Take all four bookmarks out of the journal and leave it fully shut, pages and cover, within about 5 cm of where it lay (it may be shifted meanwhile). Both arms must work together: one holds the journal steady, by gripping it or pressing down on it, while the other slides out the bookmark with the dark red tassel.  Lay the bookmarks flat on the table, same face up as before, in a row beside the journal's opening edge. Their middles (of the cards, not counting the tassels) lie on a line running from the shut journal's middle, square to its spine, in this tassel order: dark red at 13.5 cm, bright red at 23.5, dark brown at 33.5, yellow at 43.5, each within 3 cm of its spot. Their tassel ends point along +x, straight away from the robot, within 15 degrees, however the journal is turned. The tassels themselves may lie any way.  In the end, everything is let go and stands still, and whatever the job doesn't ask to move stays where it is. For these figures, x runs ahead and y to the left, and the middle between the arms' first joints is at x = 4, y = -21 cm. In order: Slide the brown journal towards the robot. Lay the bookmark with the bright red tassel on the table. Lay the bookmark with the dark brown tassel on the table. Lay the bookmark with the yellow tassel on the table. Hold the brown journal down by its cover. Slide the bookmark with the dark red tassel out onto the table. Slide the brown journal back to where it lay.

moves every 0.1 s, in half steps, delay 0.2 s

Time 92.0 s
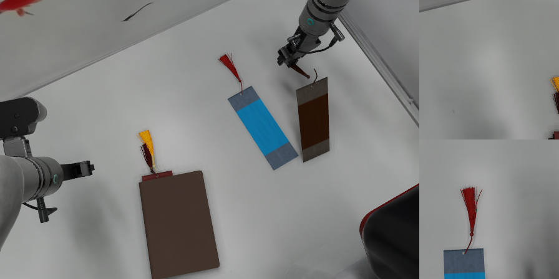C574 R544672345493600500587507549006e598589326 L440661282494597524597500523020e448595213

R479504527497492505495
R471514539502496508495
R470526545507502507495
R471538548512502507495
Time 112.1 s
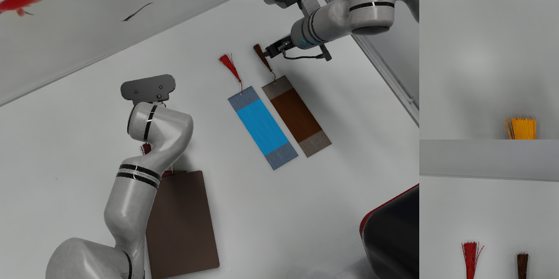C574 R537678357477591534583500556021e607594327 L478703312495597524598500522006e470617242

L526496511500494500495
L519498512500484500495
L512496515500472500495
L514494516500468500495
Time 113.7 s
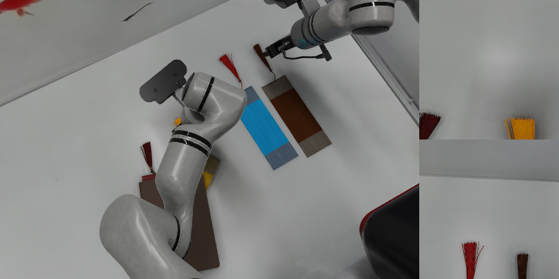C574 R537678357477591534583500556021e607594327 L487697318484597518573500568019e480615252

L440434461502520501500
L420442443499520502500
L421442445498520499500
L423442446498520499500
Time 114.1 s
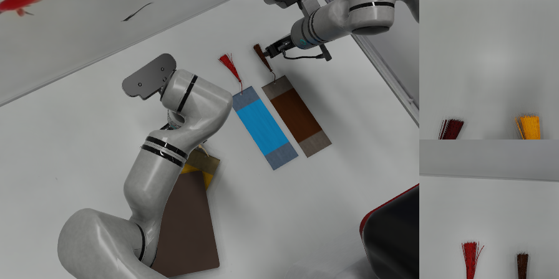C574 R537678357477591534583500556021e607594327 L479686312486597520582500558019e470611247

L421442445500518500500
L424442444500520500500
L424442441499520502500
L425442442499520502500
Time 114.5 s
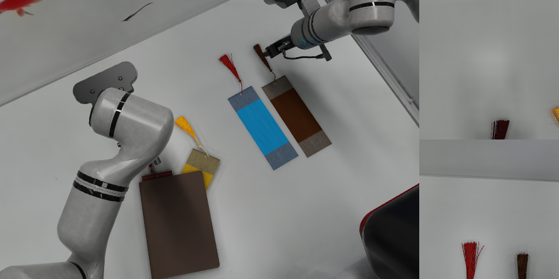C574 R537678357477591534583500556021e607594327 L465674301490597522590499543019e458605234

L427442443500520500500
L429444447500518500500
L432446446500518500500
L459468468500510500500
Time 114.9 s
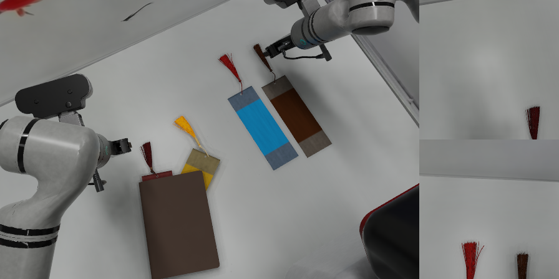C574 R537678357477591534583500556021e607594327 L451663290493597524596500527019e450598222

L485490486
hold
hold
hold
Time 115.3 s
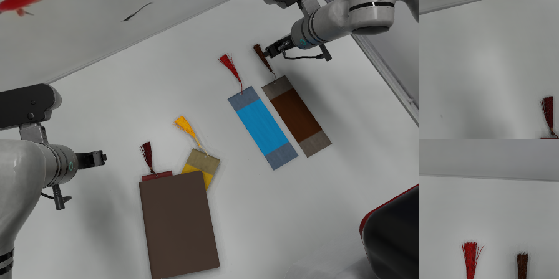C574 R537678357477591534583500556021e606594327 L445659286494597524597500523019e448594217

R483502490e487502499
R444512458496496502500e452508494
R392522412495492504500e410514482
R362530370495488504500e376518466
R354534337499482502500e360518444
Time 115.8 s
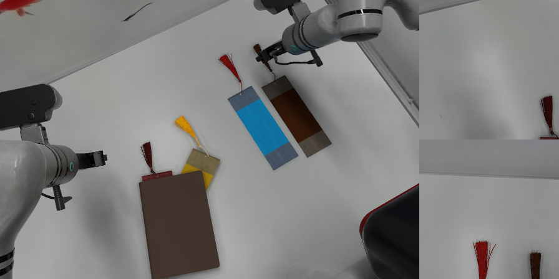C574 R523681347475592532582502557021e594596322 L445659286494597524597500523019e448594217

R373536328503480499500e365518426
R400536335506480499500e383516419
R435532366506484499500e414512426
R466520413504488498500e449506450
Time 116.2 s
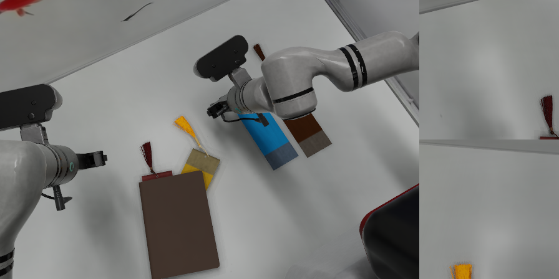C574 R500688315472591531575501566021e573599312 L446659286494597524597500523019e448594217

R486508466503494499500e480502478
R497502493
hold
hold
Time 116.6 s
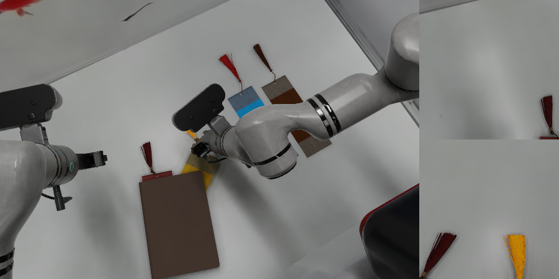C574 R497690308471591531573500569021e565600306 L446659286494597524597500523020e448594217

hold
R487508513503502502506
R474516526506502506506
R468522529507502507505
R469524528507502507500
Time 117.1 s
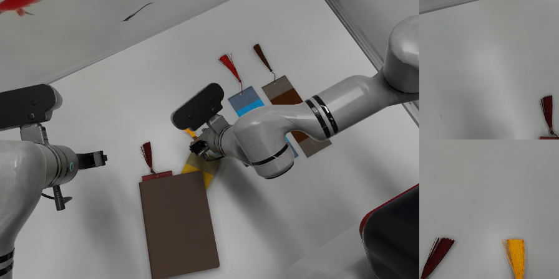C574 R494691311469589533574500568026e565601304 L446659286494597524597500523020e448594217

R480516513
R482516510503500502500e486498484
R481518516503502502500e484498481
R482516515502502504500
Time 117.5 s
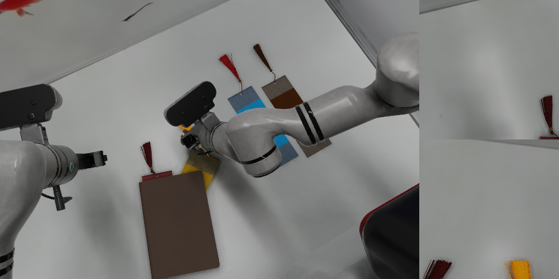C574 R490695315467587537574500567027e563603301 L446659286494597524597500523020e448594217

R490516505
R494518501
R498518503
R499516502
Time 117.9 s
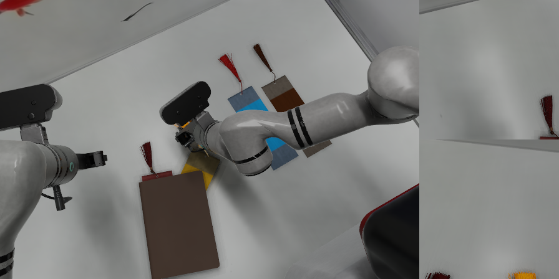C574 R487698317466586539575500566027e561604298 L446659286494597524597500523020e448594217

R500512500
R500512500
R500512500
R501510498500500500484
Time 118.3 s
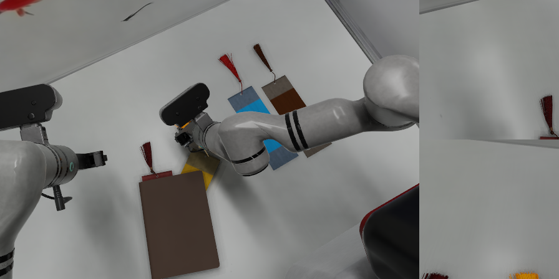C574 R486700318466586539575500566027e561606296 L446659286494597524597500523020e448594217

R501506498500500500484
R502504501500500500477
R502504501500500500486
R502504501500500500494
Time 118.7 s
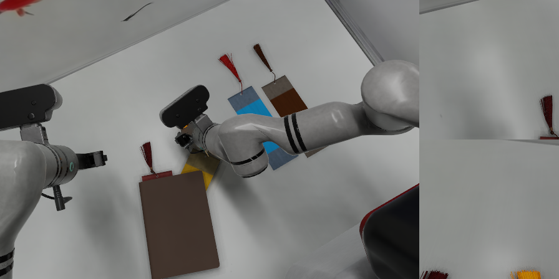C574 R487702318466586539575500566006e561607295 L446659286494597524597500523020e448594217

R500502500500500500495
R502502501500500500495e496492500
hold
hold
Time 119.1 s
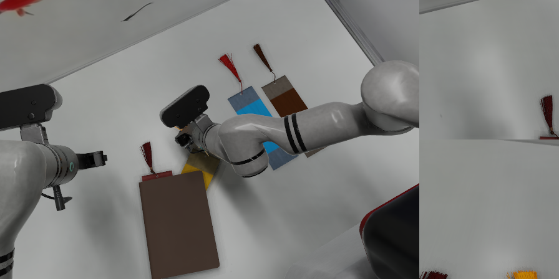C574 R486702318465585539575500567006e561607295 L446659286494597524597500523020e448594217

hold
hold
hold
R501498498503502502495
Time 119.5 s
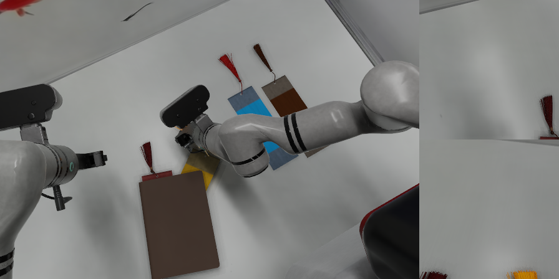C574 R486702318465585539574500567006e560606295 L446659286494597524597500523020e448594217

R501496498506502506495
R523492516505512503495
R547492538502526501495
R559490553503532499495
R558490550501532498495
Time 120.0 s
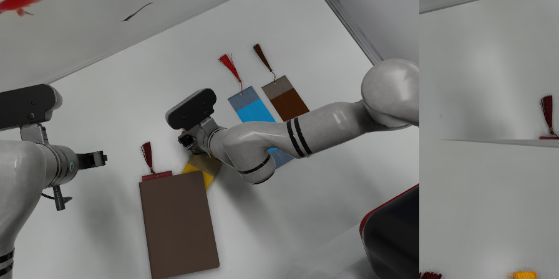C574 R491701320468584544581500558006e561606297 L446659286494597524597500523020e448594217

R540492534500522500495
R540490534500524500495
R552490537500530500495
R543492533502524501495e514504516
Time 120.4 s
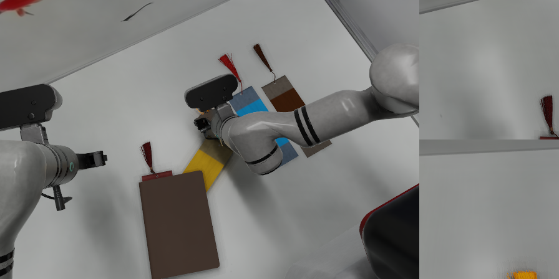C574 R501700328478584549591500542006e564605301 L446659286494597524597500523020e448594217

R542492531502522501495e517506515
R554492534500530500495
R544492532501524498495
R543492529500524500495
